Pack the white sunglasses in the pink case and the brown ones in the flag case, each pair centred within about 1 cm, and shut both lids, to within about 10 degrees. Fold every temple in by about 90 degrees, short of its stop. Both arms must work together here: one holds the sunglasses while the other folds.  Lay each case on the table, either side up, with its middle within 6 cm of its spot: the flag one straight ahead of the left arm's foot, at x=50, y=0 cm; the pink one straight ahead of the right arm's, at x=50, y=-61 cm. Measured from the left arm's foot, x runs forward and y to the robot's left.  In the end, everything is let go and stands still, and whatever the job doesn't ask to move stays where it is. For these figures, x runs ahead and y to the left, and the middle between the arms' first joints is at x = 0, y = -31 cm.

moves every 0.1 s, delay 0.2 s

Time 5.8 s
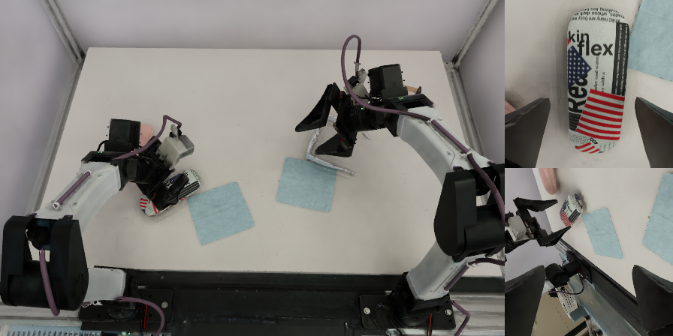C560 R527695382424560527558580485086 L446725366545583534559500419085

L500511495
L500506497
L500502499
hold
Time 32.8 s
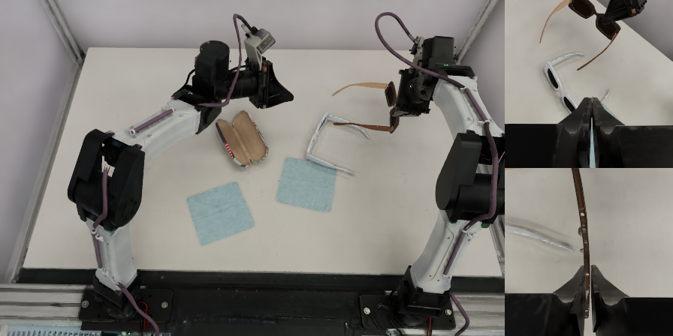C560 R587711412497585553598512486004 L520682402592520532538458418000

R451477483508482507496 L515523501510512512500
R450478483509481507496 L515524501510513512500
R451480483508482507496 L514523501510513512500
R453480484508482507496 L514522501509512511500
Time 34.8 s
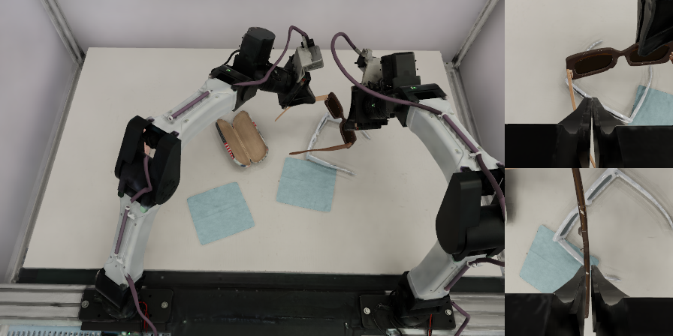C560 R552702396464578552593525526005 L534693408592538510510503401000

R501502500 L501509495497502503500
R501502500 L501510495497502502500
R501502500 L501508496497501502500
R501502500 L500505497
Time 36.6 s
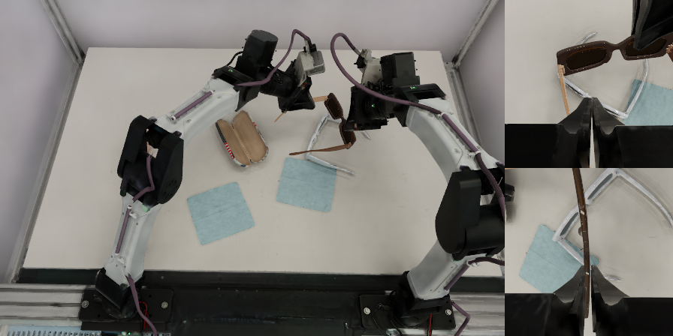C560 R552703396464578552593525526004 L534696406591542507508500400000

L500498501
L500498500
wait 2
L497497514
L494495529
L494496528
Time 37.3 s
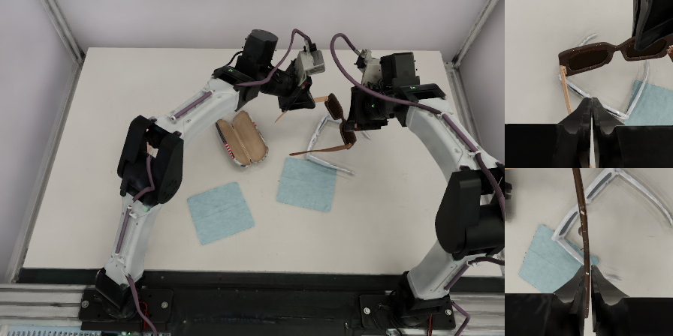C560 R553703396465578551593525526004 L535695407591541508508501400000

L488510532496500502500
L482525532492500505500
L486533530492501505500
L487540524492501505500
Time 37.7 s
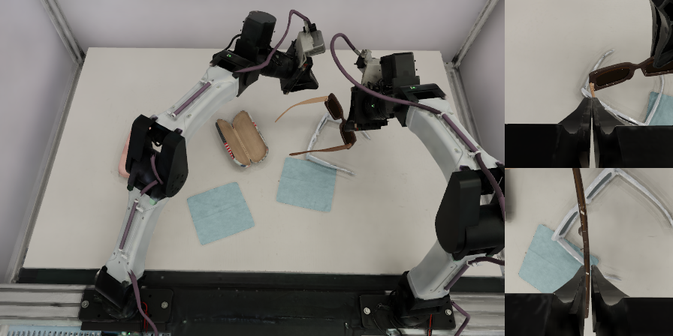C560 R553703396465578551593525526004 L536687414593536509508507401000

L489549512491501505500
L493549507492501504500
L494538489493501504500
L493529473495500503500
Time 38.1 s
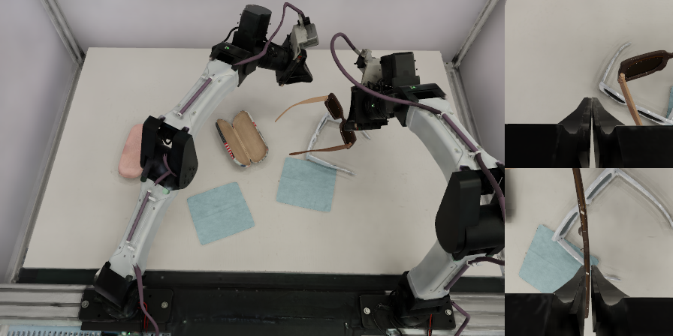C560 R553703396465578552593525526004 L534693424592537508507504400000

L491522459496500503500
L495494464
L506470469509499496500
L514469469509499495500
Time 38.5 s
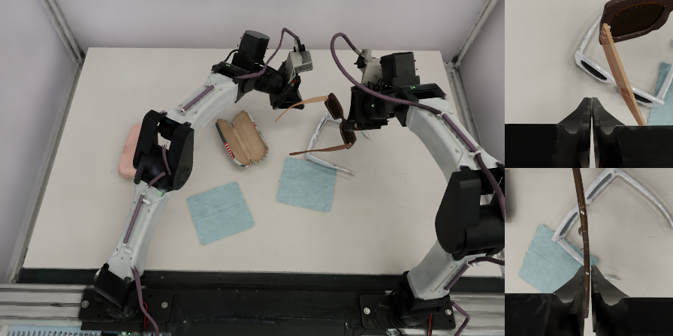C560 R553703396465578552593525526004 L530710417590544502507492401000

L521487465505498498500
L529500464
L533505474500497501500
L532506482499496501500
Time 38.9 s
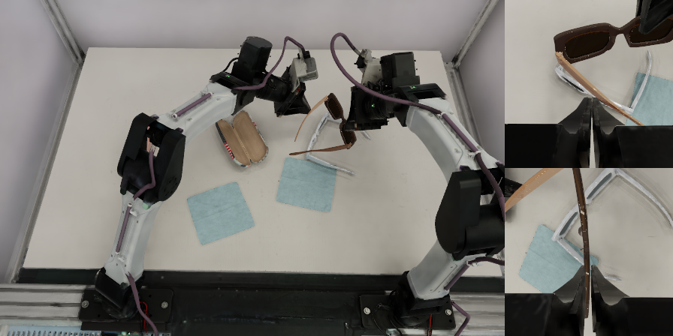C560 R553703396465578551593525526004 L533702407592540504504500400000

L522503492499495501500
L513504501499494501500
L500491495499494501500
L491479485499495501500
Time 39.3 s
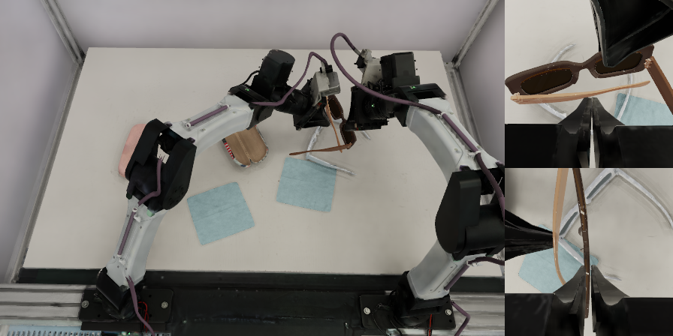C560 R553703396465578551593525526004 L544702398592540502502501400000

L490477472499496501500
L492475458499497501500
L498479459499497500500
L505490459499497501500
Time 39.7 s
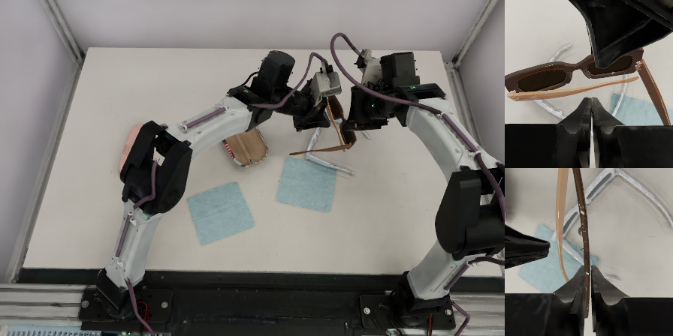C560 R553703396465578551593525526004 L543699394592540504505501400000

L509500461498496502500
L506507470497495503500
L511508469498495502500
L515504470499494501500
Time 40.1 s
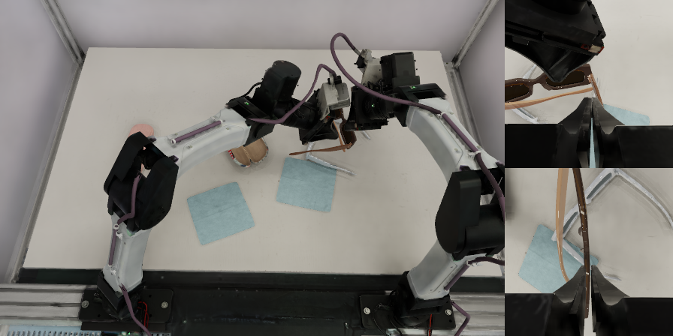C560 R553703396465578551593525526004 L545692382592539503503502400000

L514503474500494501500
L517505472500495500500
L519507472500495500500
L511507482499494500500
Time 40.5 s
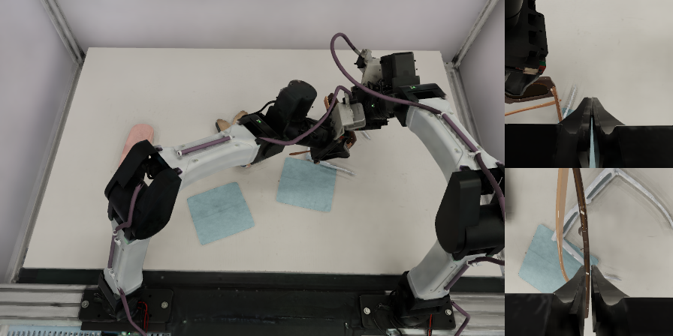C560 R553703396465578551593525526004 L552695370591541502502501400000

L508513488499494501500
L503519494499494501500
L499528500499494501500
L497536502499494502500
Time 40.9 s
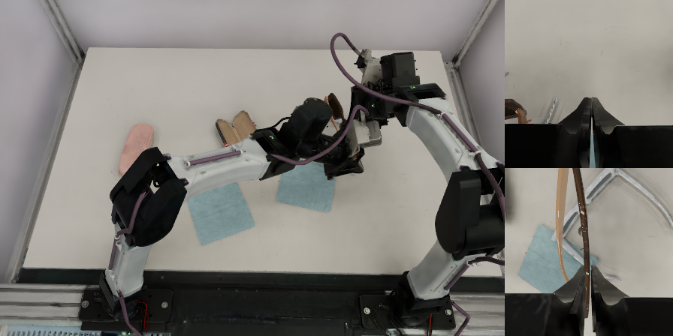C560 R553703396465578551593525526004 L557696362592540502501501400000

L484529511499495502500
L472521518499496502500
L461515524499496502500
L463507524499497501500
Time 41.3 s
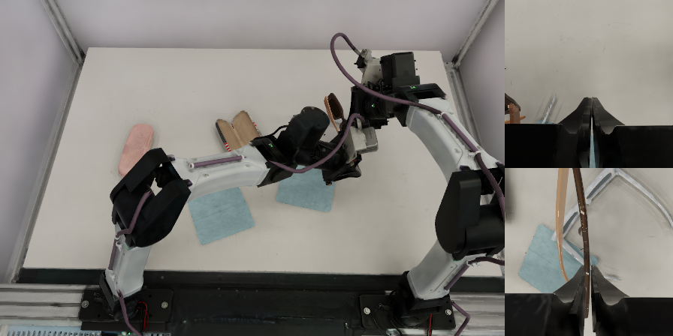C560 R553703396465578551593525526004 L556701362592539504504501400000

L468497531
L476491533
L484494523
L484494530
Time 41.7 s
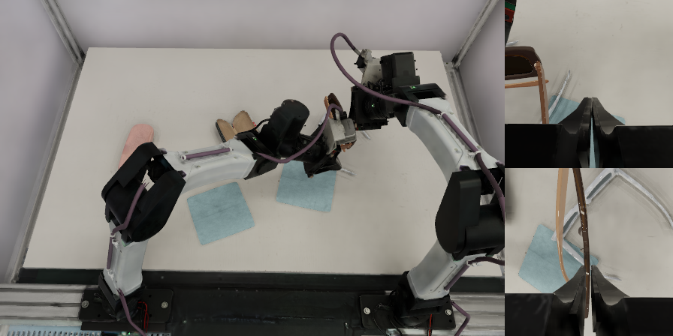C560 R553703396465578551593525526004 L548705369591542506508499400000

L484498534
L486504527
L489513532498500504500
L493521530497500505500
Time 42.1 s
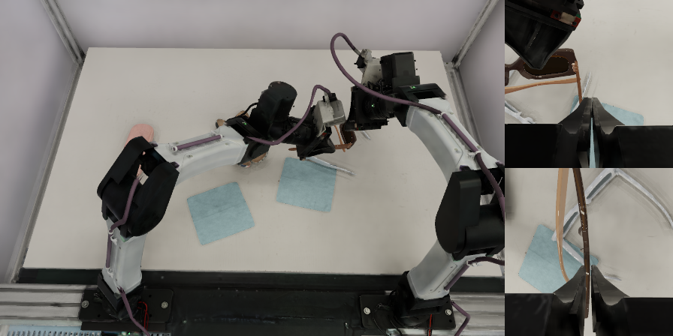C560 R553703396465578552593525526004 L544698379593537507506502400000

L497521526496500505500
L499522524496500505500
L500520520496500505500
L503517518497500504500
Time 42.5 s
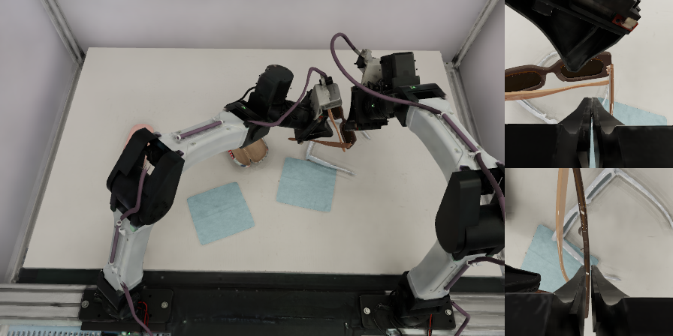C560 R553703396465578552593525526004 L543698388593536507506503400000

L501517514497499504500
L499519512497499505500
L499519511497499505500
L500518511497499504500
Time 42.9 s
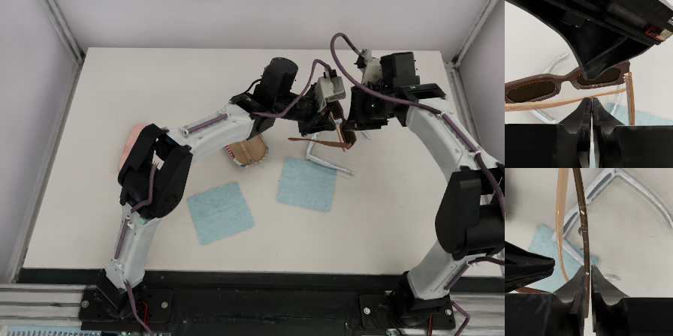C560 R553703396465578552593525526004 L546699393593537506506502400000

L499519510497499504500
L499519509496499504500
L499520509496498504500
L498520508496498505500
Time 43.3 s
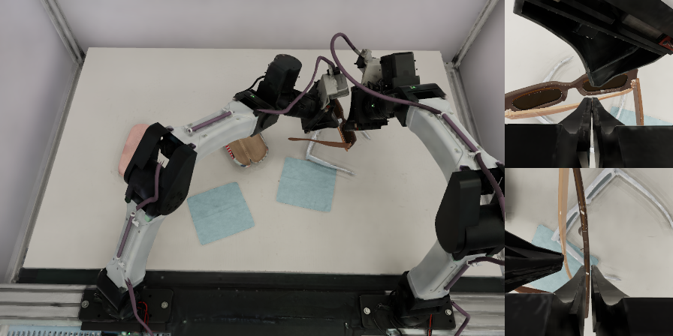C560 R553703396465578552593525526004 L548699395593537506505503400000

L496520506496498505500
L494519505496498505500
L494519504496498504500
L494519504497498504500
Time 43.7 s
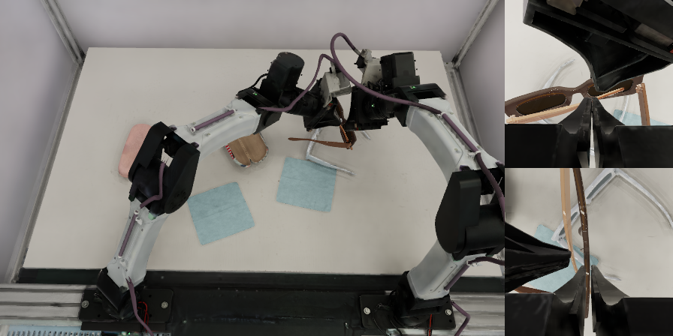C560 R553703396465578552593525526004 L549699396593537506505503400000

L494519504497498504500
L494518504497498504500
L495514503498498503500
L496509503499498502500
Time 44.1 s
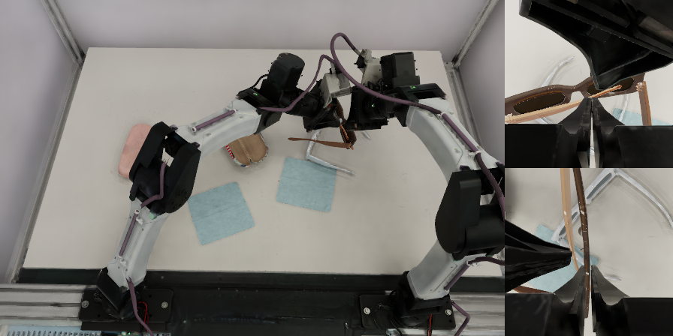C560 R553703396465578552593525526004 L549701396592538505505501400000

L498504502
hold
hold
hold
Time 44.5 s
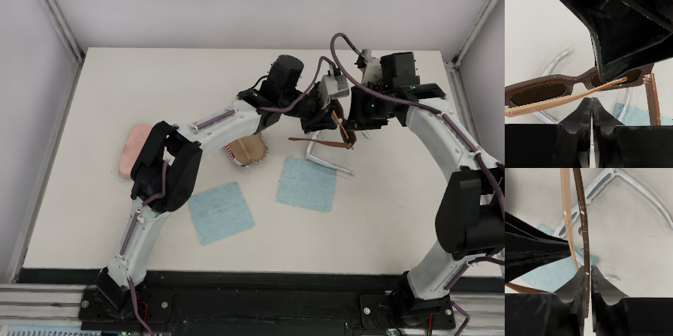C560 R553703396465578552593525526004 L548704397591540506506500400000

hold
hold
hold
L500498499
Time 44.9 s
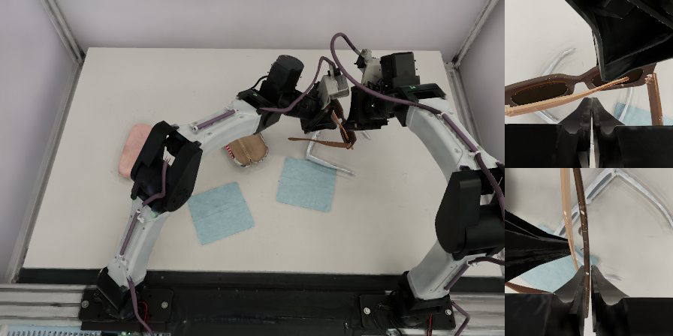C560 R553703396465578552593525526004 L548704397591540506507500400000

L500497499
L501496500
L501495500
L501493501
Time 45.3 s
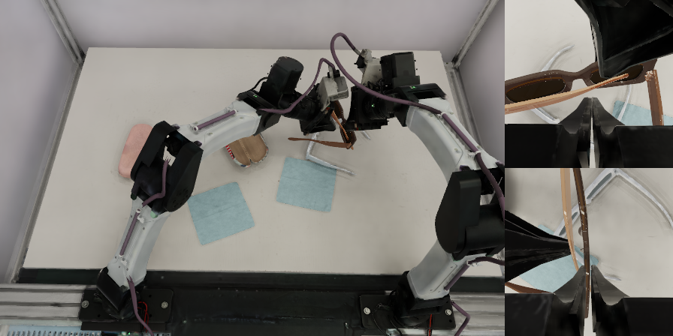C560 R553703396465578552593525526004 L547705397591541506507499400000

L501494501
L501494500
L501494500
L501495500
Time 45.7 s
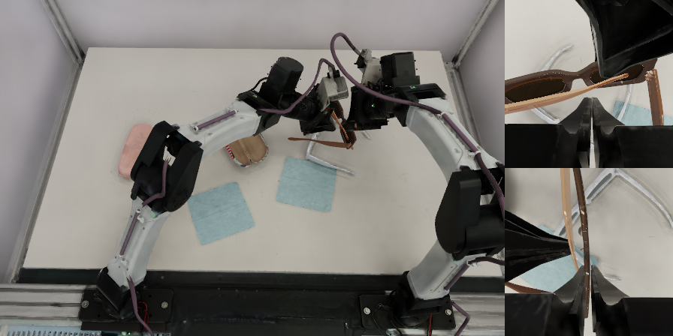C560 R553703396465578552593525526004 L547705397591541506507499400000

L501495500
L496488495
L492481490
L488474485
L485468481
L489471471
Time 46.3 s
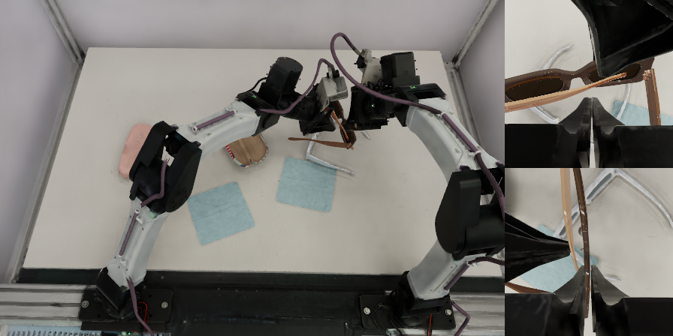C560 R553703396465578552593525526004 L546704396591541506507499400000

L492480461
L497491460497501502500
L506498456497501502500
L513501453497500501500
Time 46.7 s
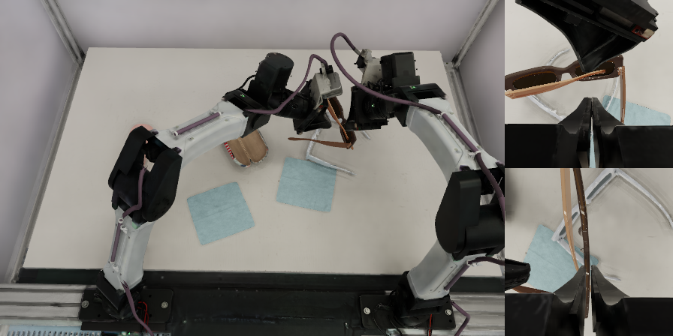C560 R553703396465578552593525526004 L542694391592539508508502400000

L512504458497499501500
L514504460
L515502467
L513503473
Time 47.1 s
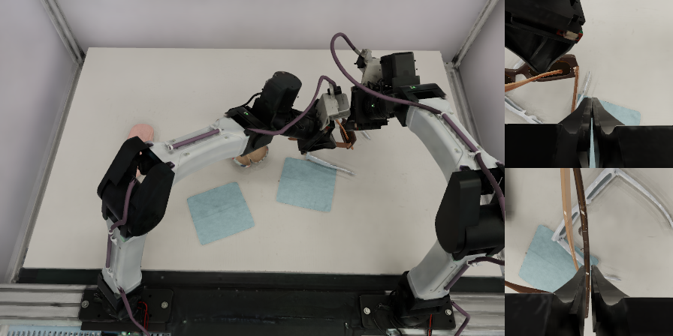C560 R553703396465578552593525526004 L545695376591541505505501400000

L510508479
L507511486
L504512491
L503511494
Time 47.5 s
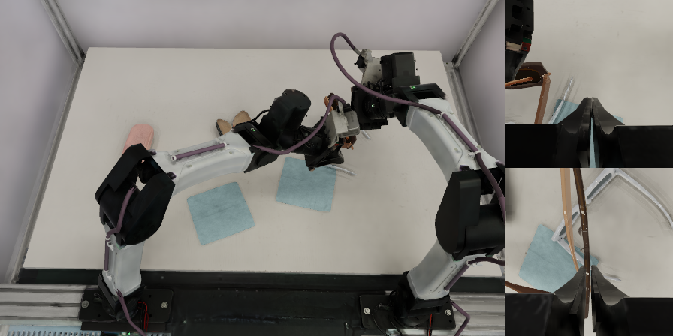C560 R553703396465578552593525526004 L548698368591541505505501400000

L504508494
L504508494
L503510494
L503512494
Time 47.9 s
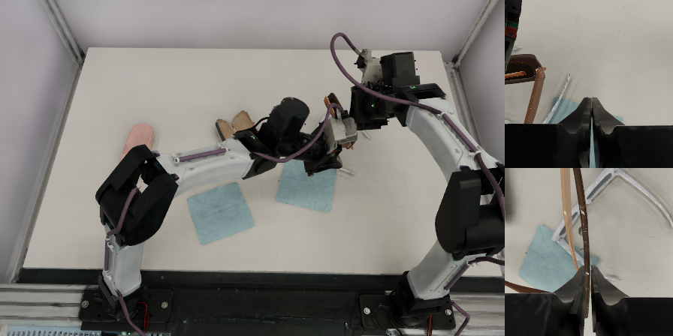C560 R553703396465578552593525526004 L547701368591541507507502400000

L503513494
L503511495
L503510495
L503510495497500501500
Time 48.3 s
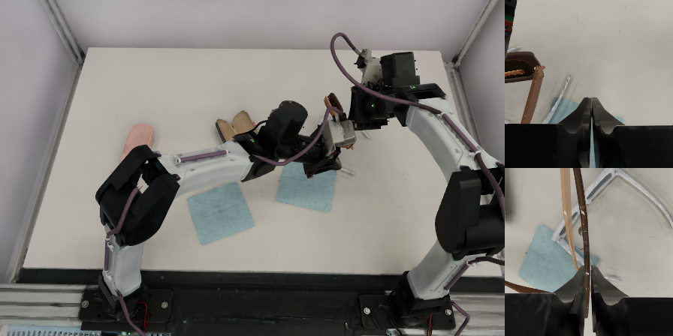C560 R553703396465578552593525526004 L547702368591540508507503400000

L503511494497500502500
L503511494497500502500
L503511495497500502500
L502511496497500502500
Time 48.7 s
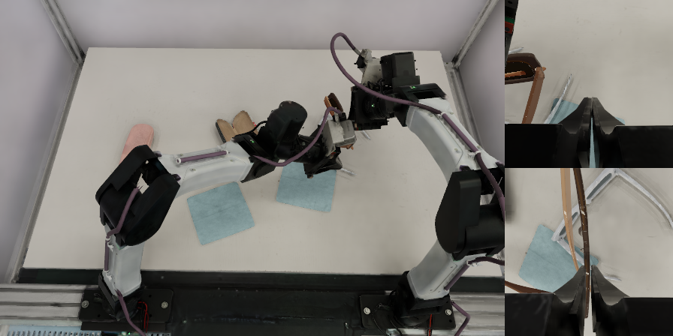C560 R553703396465578552593525526004 L547702368592539508507503400000

L501510498
L499509500
L499505500
hold
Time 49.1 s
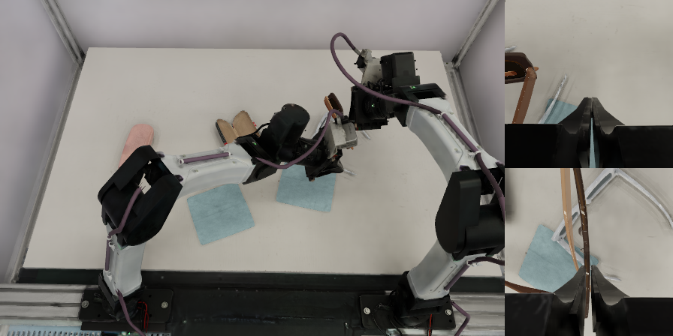C560 R553703396465578552593525526004 L548704367591540507507501400000

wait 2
L491499512
L481499524
L479500527
L478500537
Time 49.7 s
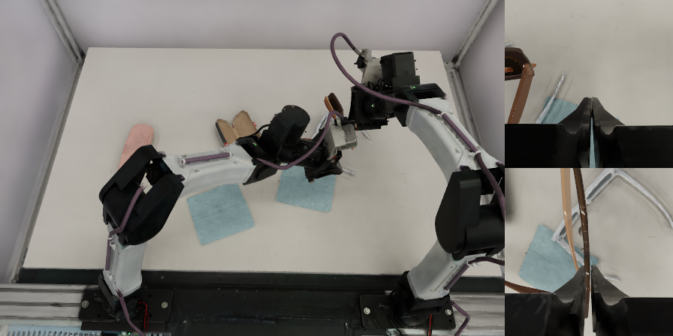C560 R553703396465578552593525526004 L548705367591541507507500400000

L481500541
L488498535501504500500
L494492533502504499500
L496488529503505499500
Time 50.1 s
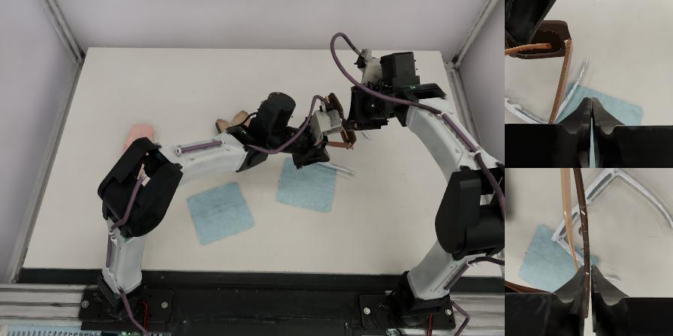C560 R553703396465578552593525526004 L542707376591541509510498401000

L502486528503505499500
L504487529502504499500
L502489522502503499500
L503490519502503499500
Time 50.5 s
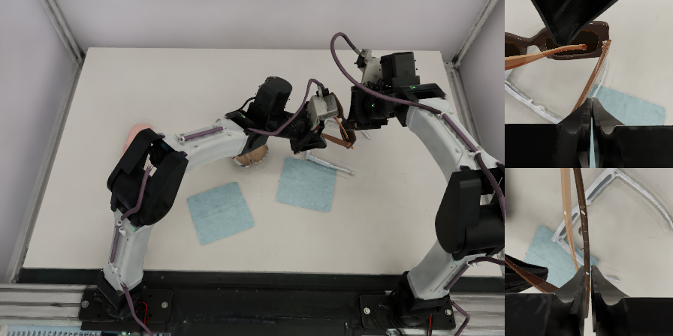C560 R553703397465578552593525526004 L541706387591541508509498400000

L503490515502503500500
L506488516502503499500
L503489514502503499500
L502489512502503499500
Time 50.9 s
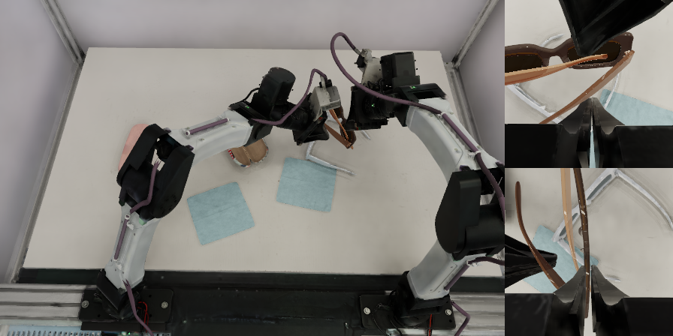C560 R553703397465578552593525526004 L543706392591541507509498400000

L502488511502502499500
L503488512502502499500
L502488510503502499500
L503488510503502499500
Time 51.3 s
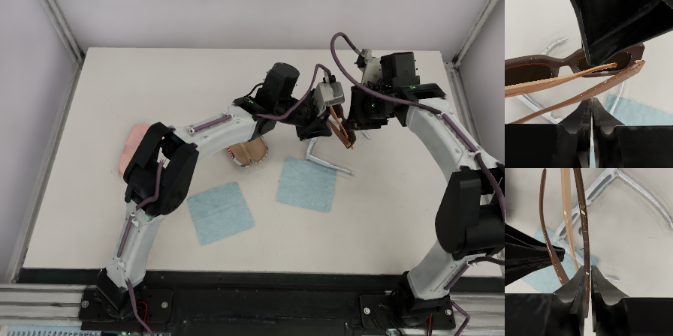C560 R553703397465578552593525526004 L545706394591542507508498400000

L503488509503502499500
L502488509503502499500
L501489507503502499500
L499489505502502499500
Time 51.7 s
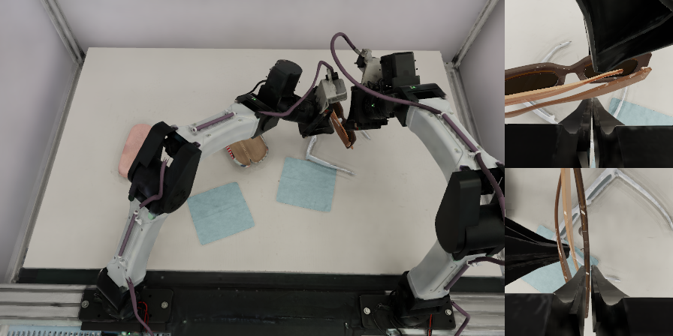C560 R553703397465578552593525526004 L546706395591542507508498400000

L499489505503502499500
L499489505503502499500
L499489505503502498500
L499490505502502498500
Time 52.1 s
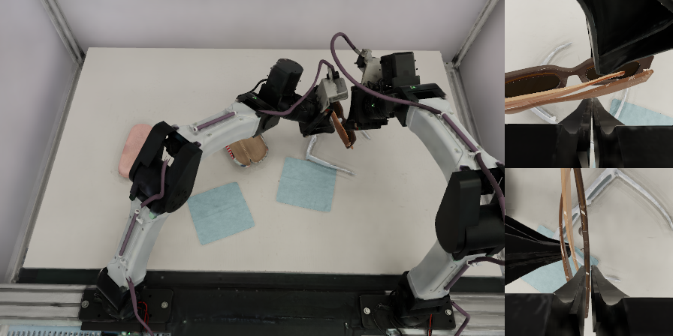C560 R553703397465578552593525526004 L547706396591542507508498400000

L499493503
L499496502
hold
L500502498
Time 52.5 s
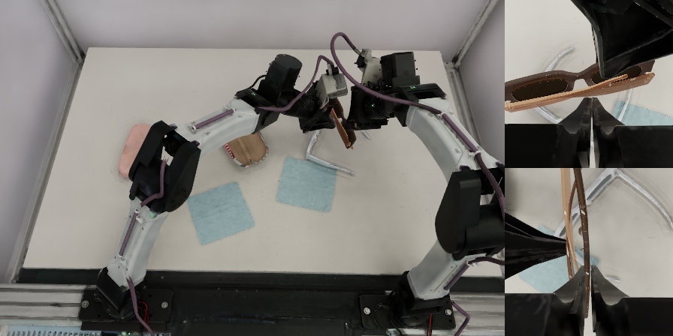C560 R553703397465578552593525526005 L547703397591540506507500400000

L500502499
L499502499
L499503499
L500503499
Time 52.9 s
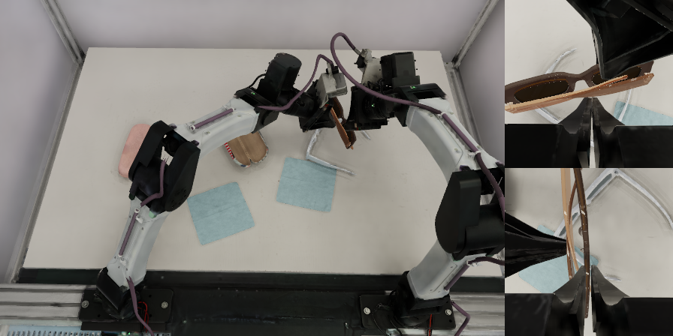C560 R553703396465578552593525526005 L547702397592540506506500400000

L499502499
L499502500
L499502500
L499502499
L499502500
L500502500
L500502500
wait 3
L486499495
L472497490
L459494485
L468478490504500498500
R485501502500499502496 L470463497509498493500
R470501503499498503496 L470462501511496492500
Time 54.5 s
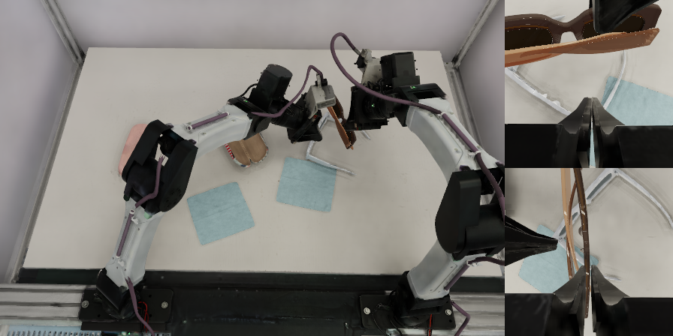C560 R553703396465578552593525526005 L538712394589546504509492401000

R456501505498498504496 L461476498509494493500
R461500506498498504496 L470479502507495494500
R462499508499500504496 L470479505508494493500
R464498510499501504496 L469478505508493493500
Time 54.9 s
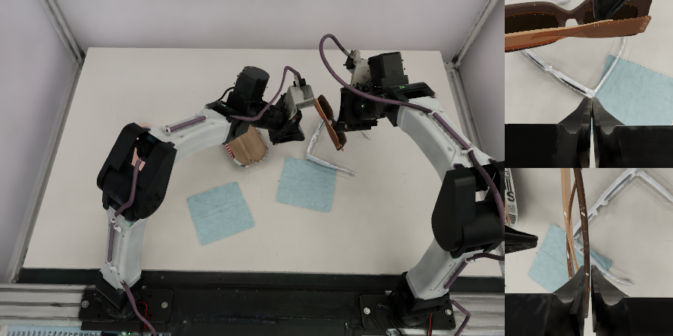C560 R544704396461579548592527529005 L527709392589545510514494401000

R457498511499501504496 L462481501508492493500
R464498510500501503496 L470478503507493494500
R463499508499501503496 L470476505508493493500
R464499509499502504496 L469478504508493493500
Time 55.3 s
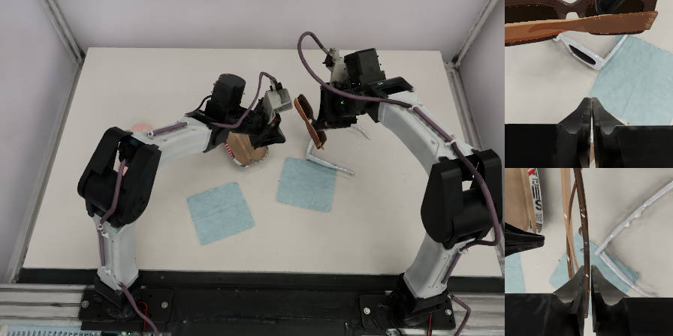C560 R533704397457578545590532530005 L515711393588544517521495402000

R457497513499501504496 L461484501507491494500
R465499509499501503496 L470483502506493494500
R463502508499501503496 L470481503507493494500
R464504506498501503496 L469482503507493494500
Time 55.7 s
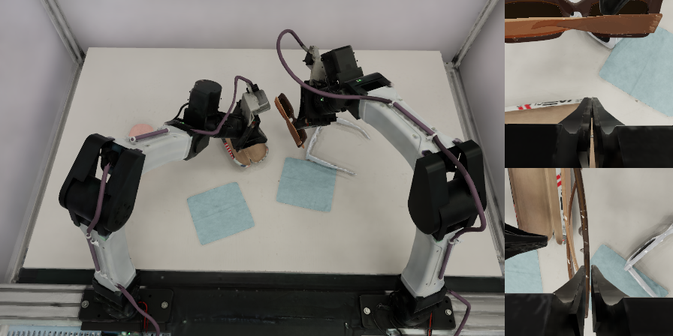C560 R523704398454578543588535531005 L506712393588542524528496404000

R457504509498501504496 L461487500507492494500
R466503508499501503496 L470485501506494495500
R466510506499501503496 L472486502507494495500
R467514506499501504496 L472488502507494495500
